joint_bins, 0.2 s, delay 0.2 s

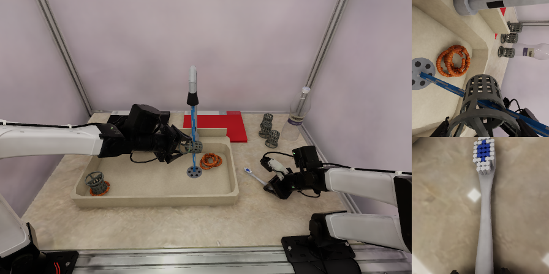R joints 4 60 15 -14 -23 -30, 217 -317 15, 45 42 -79, 66 -75 -3, 28. L joints -53 98 67 -3 5 -86, 286 -8 172, 43 -72 -55, 28 -48 84, 56. Camera -199 -35 638, 75 -7 -66, -7 -100 2

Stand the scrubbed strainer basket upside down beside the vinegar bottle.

124 135 142 117 112 136 88 129 130 121 150 133 127 44
